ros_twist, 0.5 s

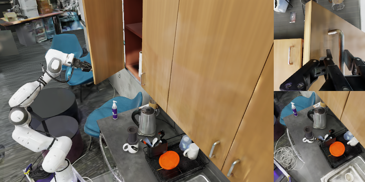R 502 220 607, 69 -56 -46, 63 78 -1, 30. Camera -252 -939 1341, 60 56 -57, 68 -73 0

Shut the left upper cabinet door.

twist: {linear: {x: 0.001, y: -0.002, z: 0.000}, angular: {x: 0.00, y: 0.01, z: 0.01}}
gripper: {position: 0.000}
